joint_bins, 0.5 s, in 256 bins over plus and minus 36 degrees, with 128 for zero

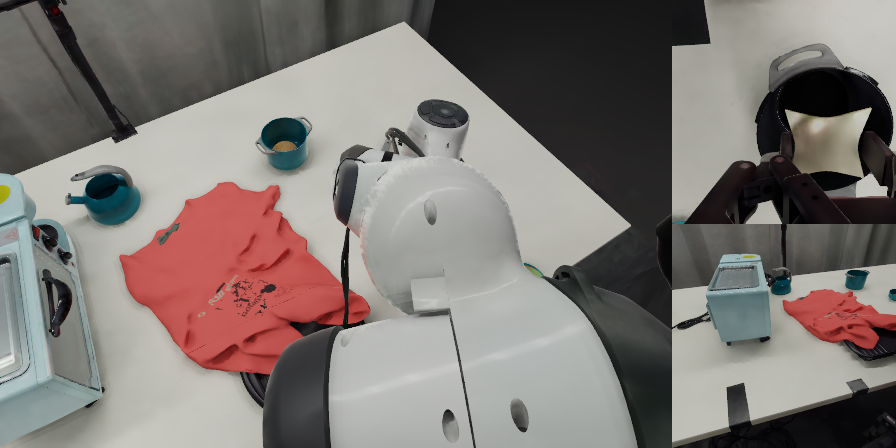R joints -4 23 -38 -122 22 138 48, 432 -375 112, 0 1 -100, 97 -25 0, 56. Camera 209 11 871, 38 -34 -86, -66 -75 0

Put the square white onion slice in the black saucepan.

117 146 142 130 143 142 118 133
